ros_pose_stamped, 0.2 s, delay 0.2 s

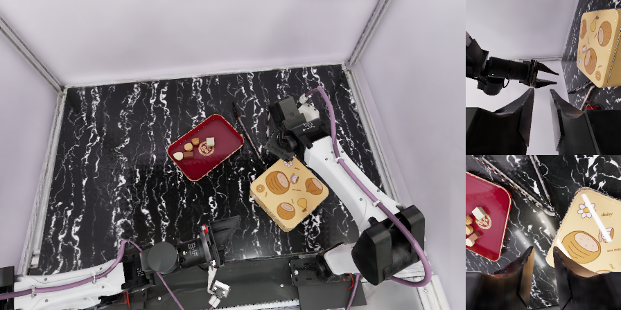R 330 -190 166, 47 -4 -88, -54 -80 -26, 27. L 116 -55 223, 21 -97 -10, -6 9 -99, 20. Camera -19 -45 915, 41 -3 -91, -9 -100 -1
right_pose: {position: {x: 0.3301, y: -0.1895, z: 0.1656}, orientation: {x: -0.920, y: 0.308, z: -0.237, w: 0.060}}
right_gripper: {position: 0.0267}
left_pose: {position: {x: 0.1160, y: -0.0554, z: 0.2225}, orientation: {x: -0.095, y: 0.736, z: -0.668, w: 0.058}}
left_gripper: {position: 0.0202}

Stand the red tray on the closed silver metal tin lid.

right_pose: {position: {x: 0.3412, y: -0.0681, z: 0.1153}, orientation: {x: -0.855, y: 0.454, z: -0.229, w: 0.100}}
right_gripper: {position: 0.0271}
left_pose: {position: {x: 0.0946, y: -0.0305, z: 0.2712}, orientation: {x: -0.085, y: 0.742, z: -0.664, w: 0.042}}
